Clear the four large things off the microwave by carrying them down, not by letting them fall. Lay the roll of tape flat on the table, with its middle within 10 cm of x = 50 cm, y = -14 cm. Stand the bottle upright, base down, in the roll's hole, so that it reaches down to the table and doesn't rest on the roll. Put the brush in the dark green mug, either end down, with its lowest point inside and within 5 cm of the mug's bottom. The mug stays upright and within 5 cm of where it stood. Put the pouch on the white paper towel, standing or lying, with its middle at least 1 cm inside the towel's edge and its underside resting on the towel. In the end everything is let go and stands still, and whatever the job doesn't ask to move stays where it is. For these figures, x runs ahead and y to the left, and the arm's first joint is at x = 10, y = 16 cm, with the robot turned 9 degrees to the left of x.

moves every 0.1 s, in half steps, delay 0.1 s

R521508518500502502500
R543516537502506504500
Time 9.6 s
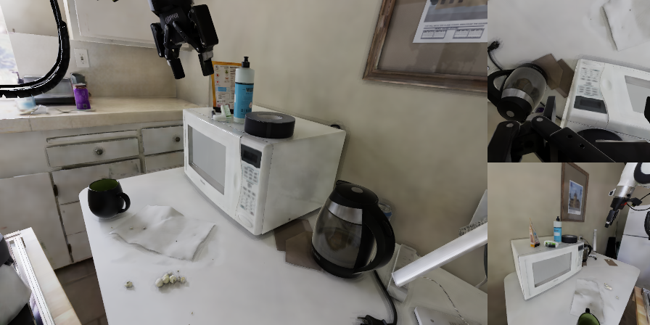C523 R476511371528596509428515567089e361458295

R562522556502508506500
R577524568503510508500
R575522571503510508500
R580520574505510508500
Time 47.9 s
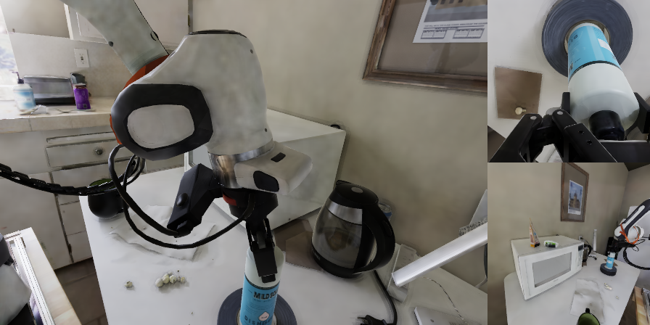C523 R514580326526597503492499600062e405448320

R506526502
R506522502
R506518502
R506518502
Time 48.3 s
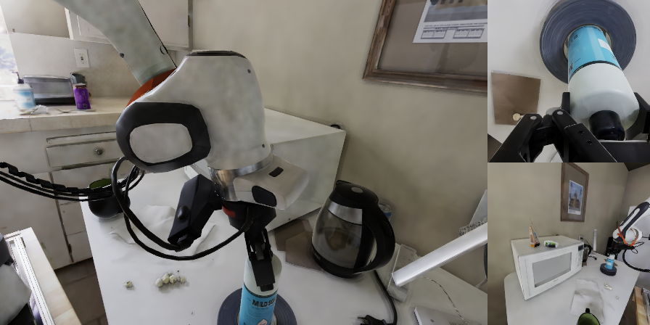C523 R514585327526597503492499600062e409449323

R504518502
R504520500
R504516500
R506510500
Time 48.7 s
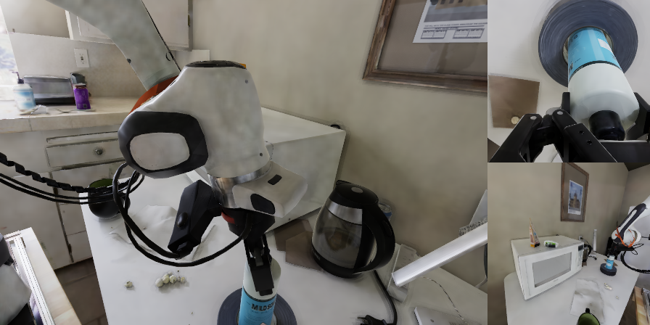C523 R513587327526597503492499600062e411449324

R506506502
R506502502
R506500502
R506498502
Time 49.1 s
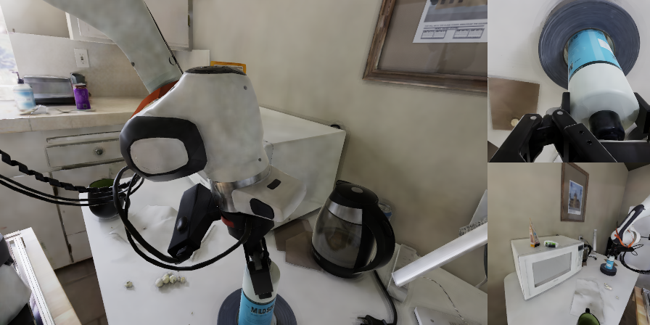C523 R514588326526597503492499600062e412450325

R504500502
hold
hold
hold
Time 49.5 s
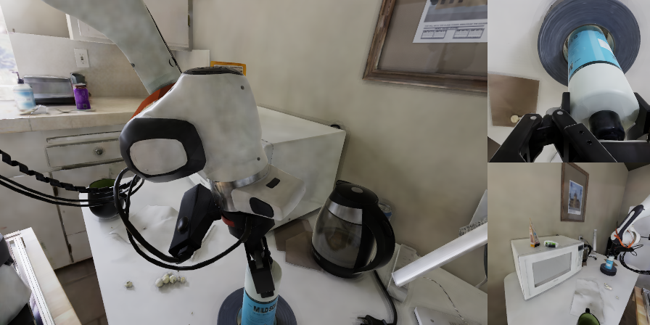C523 R514588327528596502492500600062e413450325

hold
hold
hold
R500498500500500500520
R500498500500500500520
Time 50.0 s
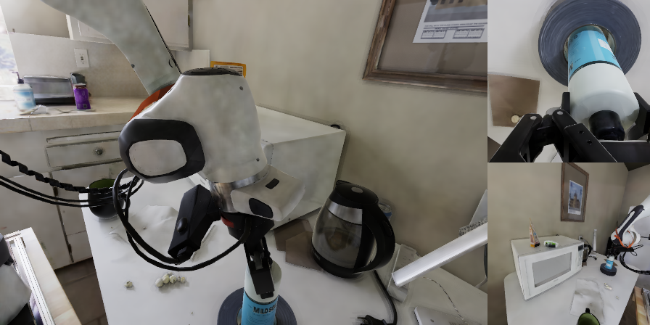C523 R514588327528596502492500600062e413450325

R500498500500500500520
R498500500500500500513
hold
hold
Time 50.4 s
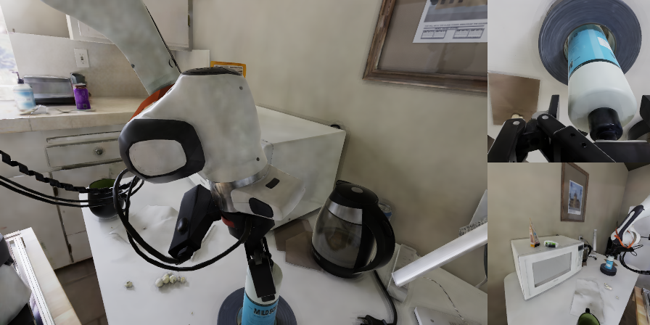C523 R514588327528596502492500600082e412450325

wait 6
R490468499
R482436499
R468396504502504504507
R455368511506508506507
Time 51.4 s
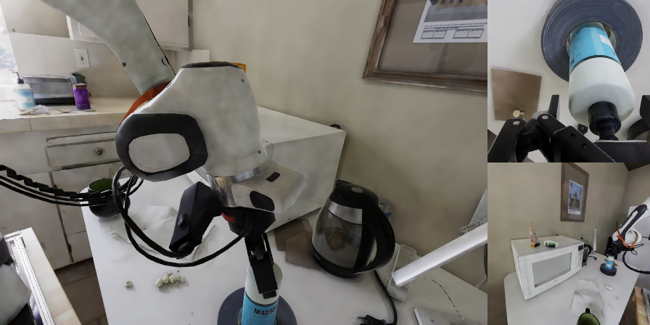C523 R514585327529596501491502600082e409449323

R451362538513518513505
R453368566520528521500
R459382591522534526500
R468392605522540530500
